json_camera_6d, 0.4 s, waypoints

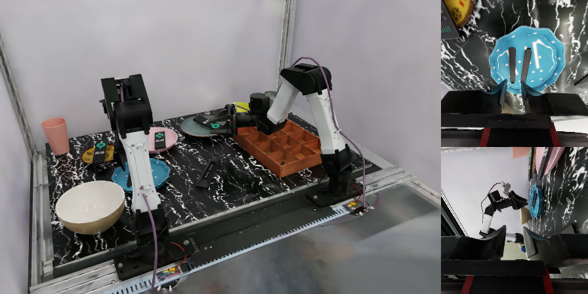R -26 -77 1239, -100 7 -6, 3 88 48, 39. L -306 61 1154, -3 68 73, 99 -6 10, 31. Camera 705, 0 -86 -51
{"right": {"position": [-0.026, -0.077, 1.239], "rotation": [-0.083, -0.479, 0.874, 0.031, 0.875, 0.483], "gripper": 0.039}, "left": {"position": [-0.306, 0.061, 1.154], "rotation": [-0.112, -0.731, 0.673, 0.993, -0.062, 0.097], "gripper": 0.031}}

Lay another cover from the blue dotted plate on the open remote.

{"right": {"position": [-0.028, -0.089, 1.234], "rotation": [-0.083, -0.505, 0.859, 0.008, 0.862, 0.507], "gripper": 0.040}, "left": {"position": [-0.307, 0.063, 1.151], "rotation": [-0.108, -0.723, 0.683, 0.994, -0.061, 0.093], "gripper": 0.031}}
